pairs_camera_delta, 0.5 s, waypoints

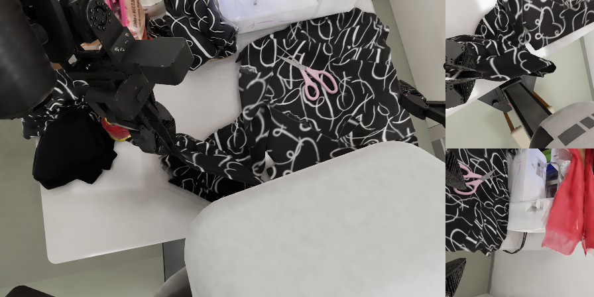R 378 -149 672, -27 -65 71, 94 -34 5, 92. L -91 -3 579, 34 57 75, -36 81 -46, 9. Camera 824, 0 -18 -98

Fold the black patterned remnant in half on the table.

L: position x=+3 y=-26 z=+21 rotation rx=-2.0 ry=-1.0 rz=+0.7 grip=-9
